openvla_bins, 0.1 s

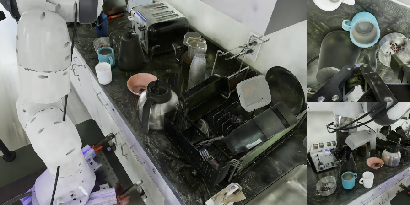R -271 -361 1131, 16 56 81, -77 -45 45, 39. Camera 775, 0 -70 -71

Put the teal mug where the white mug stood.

128 128 128 127 128 128 114
